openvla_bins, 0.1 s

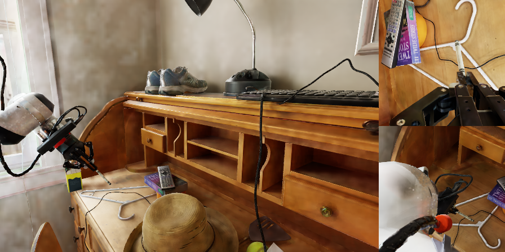R -365 158 825, 66 71 24, -67 70 -25, 5. Camera 469, -1 -98 -20

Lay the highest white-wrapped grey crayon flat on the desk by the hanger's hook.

135 133 127 117 120 122 1
